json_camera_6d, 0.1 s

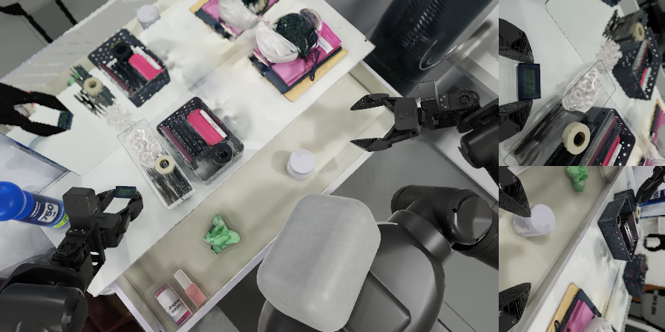R 259 -105 887, -85 7 53, 8 -96 26, 86. L -302 67 837, 6 -48 87, 100 8 -2, 50. Camera 880, 0 -27 -96
{"right": {"position": [0.259, -0.105, 0.887], "rotation": [-0.526, -0.263, -0.809, 0.084, -0.962, 0.258], "gripper": 0.086}, "left": {"position": [-0.302, 0.067, 0.837], "rotation": [0.062, -0.872, -0.486, 0.996, 0.084, -0.023], "gripper": 0.050}}

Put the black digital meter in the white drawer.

{"right": {"position": [0.259, -0.105, 0.887], "rotation": [-0.526, -0.263, -0.809, 0.084, -0.962, 0.258], "gripper": 0.087}, "left": {"position": [-0.263, 0.107, 0.818], "rotation": [0.141, -0.864, -0.484, 0.982, 0.185, -0.045], "gripper": 0.009}}
